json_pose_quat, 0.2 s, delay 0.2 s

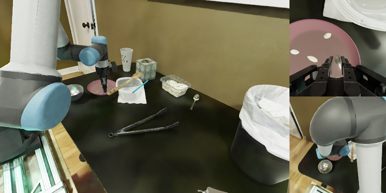R 434 233 27, 1 0 -100, -38 -92 0, 17. Camera 117 -469 501, 56 60 -57, 76 -65 7
{"arm": {"position": [0.434, 0.233, 0.027], "rotation": [0.000, -0.981, 0.195, -0.004], "gripper": 0.017}}

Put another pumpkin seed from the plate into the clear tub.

{"arm": {"position": [0.433, 0.232, 0.022], "rotation": [-0.001, -0.981, 0.194, -0.003]}}
